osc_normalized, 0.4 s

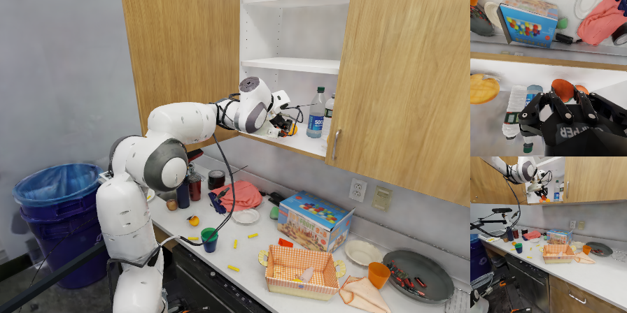R 680 258 563, 69 28 -67, -39 92 -2, 44. Camera -51 -567 938, 47 78 -42, 86 -52 0

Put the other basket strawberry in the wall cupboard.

[0.052, 0.007, -0.072, -0.003, -0.007, 0.003, 0.90]
